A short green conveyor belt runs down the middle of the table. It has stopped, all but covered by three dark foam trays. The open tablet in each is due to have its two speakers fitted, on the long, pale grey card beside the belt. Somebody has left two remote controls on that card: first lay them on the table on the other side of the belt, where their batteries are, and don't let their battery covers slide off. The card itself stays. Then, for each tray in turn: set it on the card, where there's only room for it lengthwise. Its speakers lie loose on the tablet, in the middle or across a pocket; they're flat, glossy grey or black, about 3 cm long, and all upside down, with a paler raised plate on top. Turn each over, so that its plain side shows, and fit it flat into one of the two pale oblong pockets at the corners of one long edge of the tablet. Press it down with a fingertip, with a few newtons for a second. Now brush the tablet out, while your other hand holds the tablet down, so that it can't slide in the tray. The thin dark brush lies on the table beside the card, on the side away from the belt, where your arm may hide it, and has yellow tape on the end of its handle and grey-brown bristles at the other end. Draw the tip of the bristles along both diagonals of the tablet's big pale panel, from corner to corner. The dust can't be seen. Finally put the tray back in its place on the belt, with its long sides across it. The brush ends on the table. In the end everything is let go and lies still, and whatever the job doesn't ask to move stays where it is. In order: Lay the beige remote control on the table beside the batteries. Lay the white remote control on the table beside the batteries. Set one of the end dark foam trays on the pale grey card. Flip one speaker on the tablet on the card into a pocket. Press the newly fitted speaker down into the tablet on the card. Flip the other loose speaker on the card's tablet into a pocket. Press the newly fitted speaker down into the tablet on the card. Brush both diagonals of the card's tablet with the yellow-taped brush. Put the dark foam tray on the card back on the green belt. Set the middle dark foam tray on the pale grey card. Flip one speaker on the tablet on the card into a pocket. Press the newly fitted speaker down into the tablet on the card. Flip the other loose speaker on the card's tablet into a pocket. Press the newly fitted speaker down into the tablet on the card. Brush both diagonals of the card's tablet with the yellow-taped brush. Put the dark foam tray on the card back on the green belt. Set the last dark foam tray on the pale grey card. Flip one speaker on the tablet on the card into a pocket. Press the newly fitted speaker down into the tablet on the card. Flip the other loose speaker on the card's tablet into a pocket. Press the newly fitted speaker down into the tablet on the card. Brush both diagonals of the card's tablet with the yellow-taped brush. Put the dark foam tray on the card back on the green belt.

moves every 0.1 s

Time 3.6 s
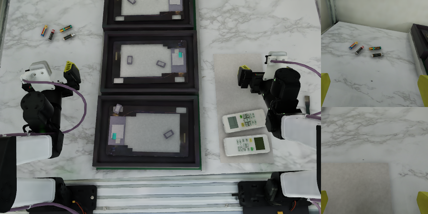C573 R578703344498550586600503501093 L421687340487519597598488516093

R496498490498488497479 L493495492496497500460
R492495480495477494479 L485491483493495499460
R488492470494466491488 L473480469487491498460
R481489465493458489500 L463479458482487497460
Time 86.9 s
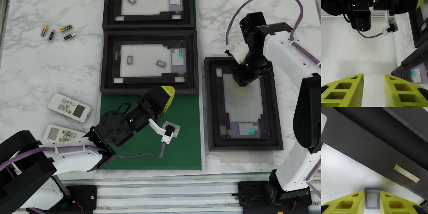C573 R566710333499600499584501554015 L511673314577502564498600498020

R499457499500502500500 L520504517
R499439500500504499500 L525504521
R491437499501517498500 L526503521
R483442494500531497500 L525503521
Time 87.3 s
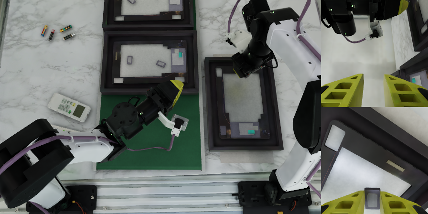C573 R564699336498600500587502549015 L517675319576504564497600498020

R475455488498541497500 L522502519
R473462487498547497500 L520501517
R475468489498551497500 L514501511
R476471492498553497500 L509501507
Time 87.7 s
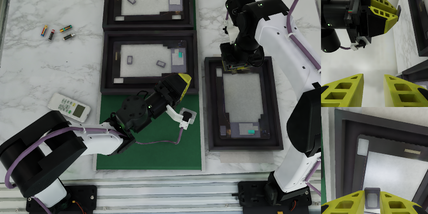C573 R553689335497600500599503512015 L521675323576503565498600498020

R475474493498554497500 L506502505
R475478494497554497500 L505502504
R475481493496555496500 L505502504
R476481493496555496500 L505502504
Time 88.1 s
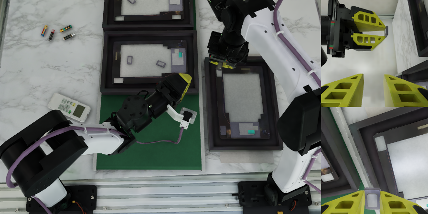C573 R542683335495600501594505465015 L522676323576503565498600498020

R475481490496553496500 L504501504
R473482486496550496500 L503498502
R478486482496538495500 L501497501
R482491480496527495500 L501497500
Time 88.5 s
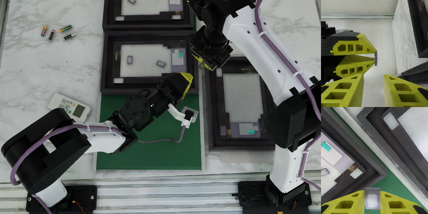C573 R531679333495600501573504432015 L523676324576502565498600498020

R494494484497517495500
R502495490498512495500
R507495495499508495500
R508495496499505495500
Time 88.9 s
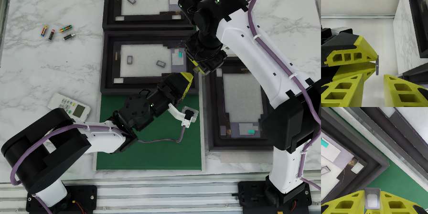C573 R528679331495600499566503425015 L523676324576502565499600499020

R508495496499504495500
R507495496499503495500
R507496497500503495500
R506498499500501496500
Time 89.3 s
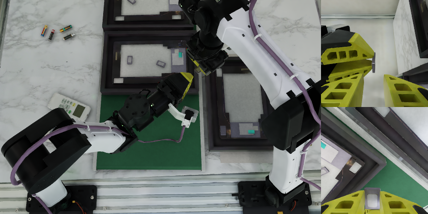C573 R529678330497600498564501423015 L523676324576502565499600499020

R504500499500500497500
R502500500
hold
hold
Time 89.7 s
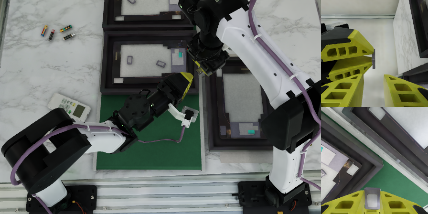C573 R530678329499600498564499423015 L523676324576502565499600499020

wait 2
R496500498
R492500495
R493500495
R493501495
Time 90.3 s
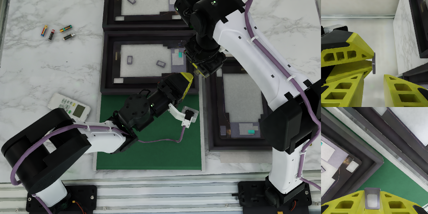C573 R528678328499600498565499424015 L523676324576502564499600499020

R495501495
R494501495
R495501495
R495501495
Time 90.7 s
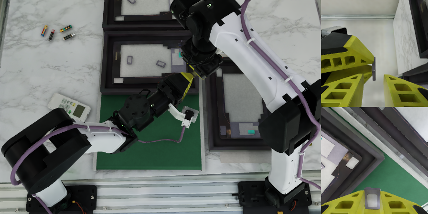C573 R526678327499600498565499424015 L523676324576502564499600499020

R496502495
R496502495
R498502496
R500502497
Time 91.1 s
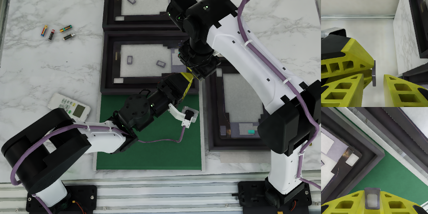C573 R525678326499600498565499424015 L523676324576502564499600499020

R501502498
R501501499
hold
hold
hold
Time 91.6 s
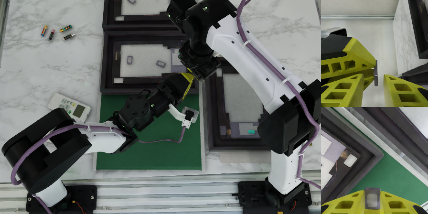C573 R525679325500600497564498424015 L523676324577502564498600498020

hold
R499497500 L499498501
R499496500 L499497501
R499496500 L499497501
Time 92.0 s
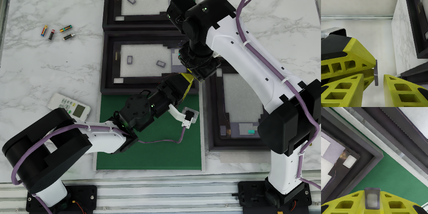C573 R525679325500600497564498423015 L523677324577503564498600498020

R499496500 L499497501
R499496500 L499497501
R499496500 L499497501
R500497500 L499498501
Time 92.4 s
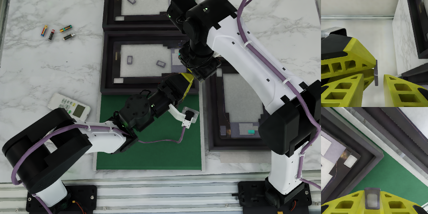C573 R525679325500600498564499423015 L523676324577502564498600498020

R500498500
hold
hold
hold
hold
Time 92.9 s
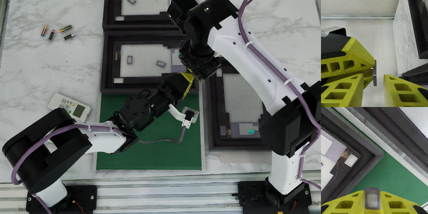C573 R525678325499600498564499423015 L523676324577502564498600499020

L500500500501500500480
L500500500501500500480
L500500500501500500494
hold
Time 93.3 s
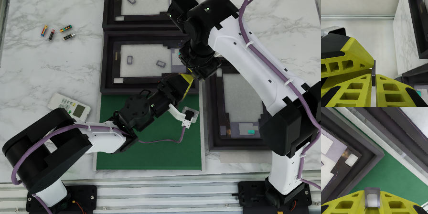C573 R525678325499600499564500423015 L523676324576502564499600498003

hold
hold
hold
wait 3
R499501499500500499521
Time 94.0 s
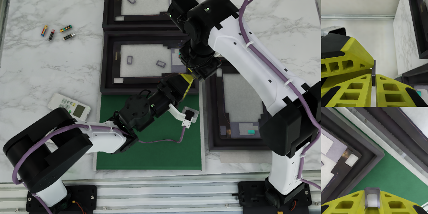C573 R525678325499600499564500423018 L523676324576501564499600499003

R500501499500500499521
R500501500500500499514
L500504500
L500505500
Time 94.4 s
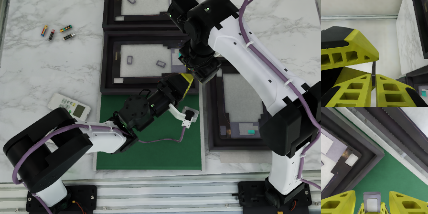C573 R525678325499600499564500423035 L523674324576499564500600502003

L500505500
L500505500486500492498
L500505500474501482498
R501501499 L500505500463501473498
R503500499 L500505500456501467498
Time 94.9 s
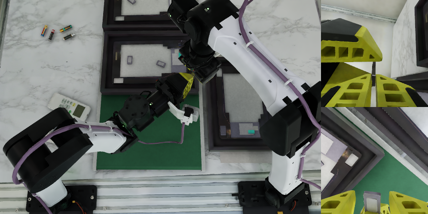C573 R525678325499600499564500423035 L523675324576499565516597482003

R504500498 L500505499449501461498
R505499497 L500505499444501457498
R505499498 L500504499438501453498
R504497499 L500504499435501449498
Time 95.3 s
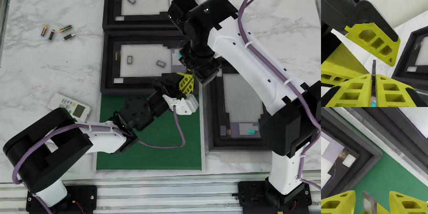C573 R526679325500600497564498423035 L523675324576500565551562440003

R503496500 L500504499431501446498
R503496500 L500503499428501444498
R503496500 L500503500428501443498
R503496500 L500503499428501443498
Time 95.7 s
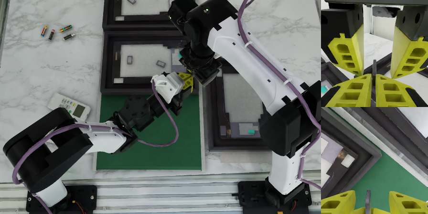C573 R526679324500600497564498423035 L523676324576502565564483425003

R502495501 L500503499431501446498
R502495501 L500503500434501448498
R502497502 L500503500439501453498
R501499502 L500503500443501456498
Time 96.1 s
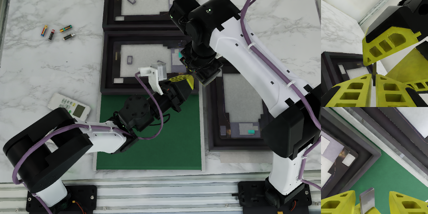C573 R526678324499600498564499423035 L523676324577502564539419456003

L500503500448501460498
L500503500452501463498
L499503500465501474498
L499503500478501484498
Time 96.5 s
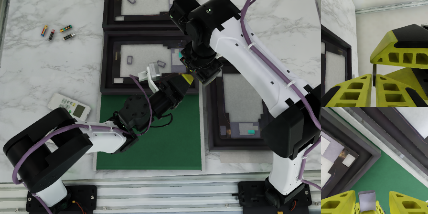C573 R526678324500600499564499423035 L524676323577502564508400494003

L500503500488501492498
L500503500493500497498
L499503500495500499498
L499504500497500500498
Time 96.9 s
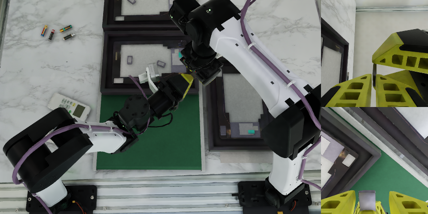C573 R526678324500600499564499423035 L524677323577502564502400501003

L499503500
hold
hold
hold
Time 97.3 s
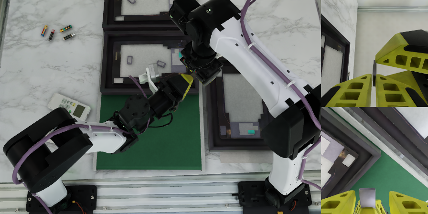C573 R526678324500600499564499423035 L524677323577504564503400502003

hold
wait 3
R500499503
R500498506
R501497507
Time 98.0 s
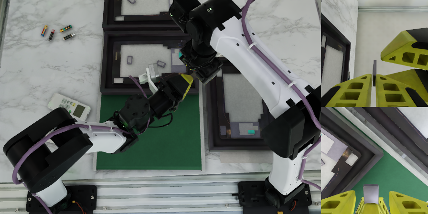C573 R526676325498600501564502423035 L524678323577504564503400503003

R502501504
R504506500497500498500
R504509498496500497500
R504509498496500497500
R504509498496500497500
R504509497496500497500
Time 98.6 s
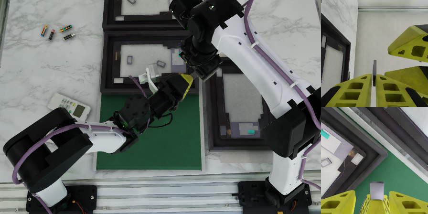C573 R525675327497600502564504423035 L524678323577504564503400503003

R504508497496500497500
R504506497497500498500
R503503497
R502502498
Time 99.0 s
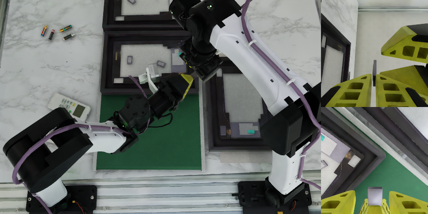C573 R526677326499600500564501423035 L524678323577504564503400503003

R502501498
R501501498
R501501499
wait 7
R499503498
R498505497
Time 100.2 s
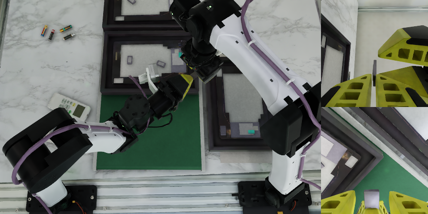C573 R527678325500600498564498423035 L524677323577504564503400502003

R498503498
R496498501
R494496503503500502500
R494495503503500502500
R494495504503500502500
R495495504503500502500
R495496504503500502500
R496496504503501502500
R496496504503501502500
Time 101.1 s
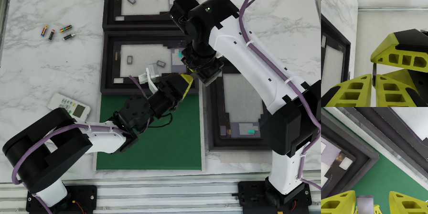C573 R527679324501600497564497423035 L524677323577504564503400502003

R496496504503500502500
R497496503502500502500
R497496502
R498496501
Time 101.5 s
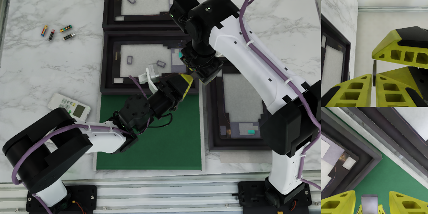C573 R527679325500600498564498423035 L524677323577504564503400502003

R499497500
R499498499
R499498499
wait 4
R498498498
R497497498
R497497498
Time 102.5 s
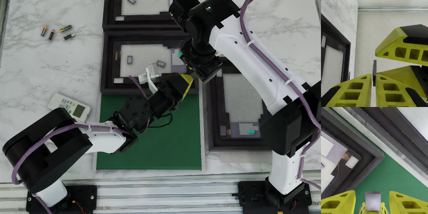C573 R526678326499600499564500423035 L524677323577504564503400502003

R499499497
R500501496
R501501496
R501502496
R501501496
R501501496
R501501496
R502501497
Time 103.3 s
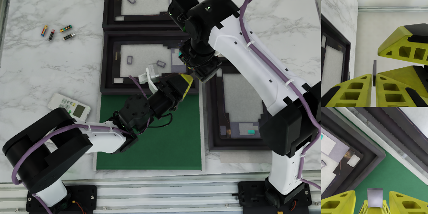C573 R525678326499600500564501423035 L524677323577504564503400502003

R502501497
R501501498
R501501498
hold
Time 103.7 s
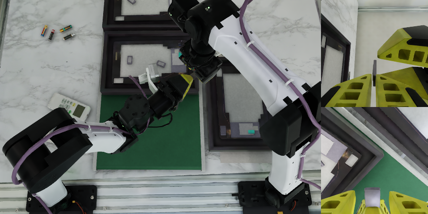C573 R526678325499600499564500423035 L524677323577504564503400502003

hold
hold
R501502500
R501502500
R501502500
R501502500
R501502500
R501502500
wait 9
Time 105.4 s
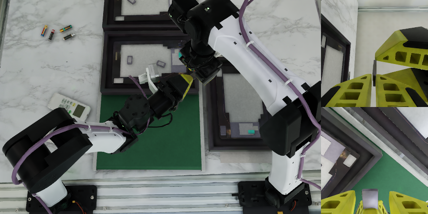C573 R526678325500600498564499423035 L524677323577504564503400502003

R499500501501500500474
R499500501501500500474
R499500502501500500486
R500500501501500500494
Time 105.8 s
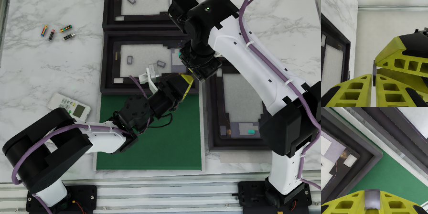C573 R526678325500600498564499423015 L524677323577504563503400502003

R500499501501500500494
R500500501501500500495
R500499501501500500504
hold
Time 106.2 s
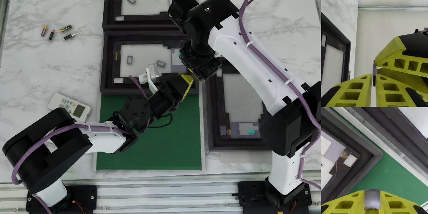C573 R526678325499600498564499423015 L524678323577504563503400502003

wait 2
L500499501500500500518
L500499501500500500518
L500499501500500500513
hold
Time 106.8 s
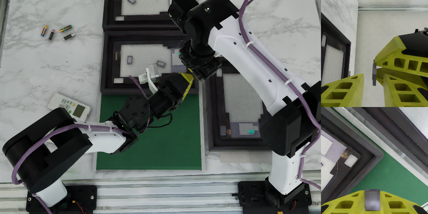C573 R526678325499600499564499423015 L524677323577504563503400502020

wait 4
R511500509501498500500 L495499495
R522502517501497500500 L488497489
R530509524506485499500 L481497484
R536515529511475499500 L478498481
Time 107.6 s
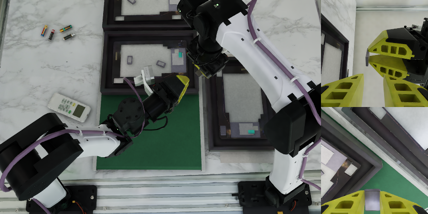C573 R532680329500600500567500426015 L520675320577503563502400501020

R530519528515464499500 L478500481
R521518530518459500500 L478501482
R515517533521456500500 L481502484
R514517534522455500500 L484503487
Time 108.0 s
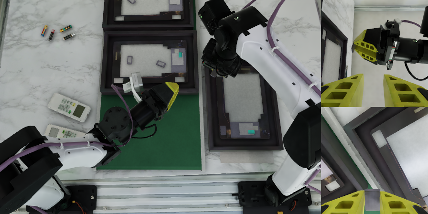C573 R542687332499599512589507454015 L513672314577501563501400500020

R514519536522455500500 L490507492
R514520538523455501500 L495511496497500502500
R508524535520462501500 L498513498497500503500
R501526530517469503500 L499513498497500503500
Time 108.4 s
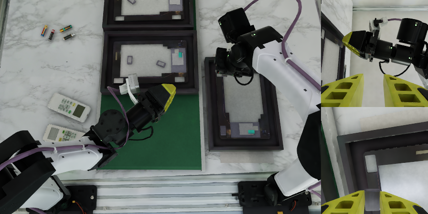C573 R550697337494597524599508489015 L512671313577500563500400500020

R492522526513478504500 L499513498497500503500
R489519522510485504500 L499513498497501503500
R490510520508491504500 L499512498497501503500
R492507516506494504500 L500509499498500502500
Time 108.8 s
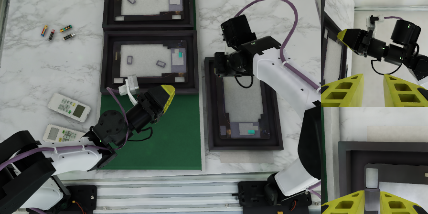C573 R549701340490595531600509503015 L511672313577502563501400501020

R493506512503496504500 L500508500
R494506509502497503500 L501506500
R495506508501497503500 L501505500
R495506507501497503500 L501505500
